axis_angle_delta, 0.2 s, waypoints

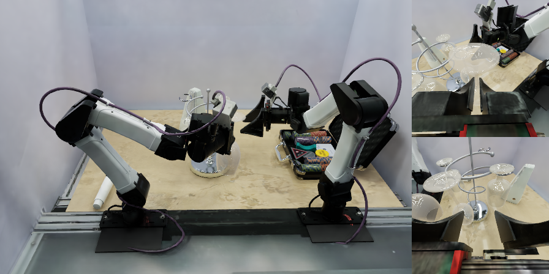R 289 -61 179, 18 98 -6, 98 -18 -2, 81. L 126 9 225, 82 -56 -9, -57 -82 -2, 12. Camera -726 118 761, 85 -3 -53, -3 -100 1

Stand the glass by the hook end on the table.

right position: 2.9 0.5 1.4; rotation: 0.06 -0.59 0.81 6.0; gripper: 8.2
left position: -0.3 0.2 -2.8; rotation: -0.66 -0.53 0.54 2.8; gripper: 0.0
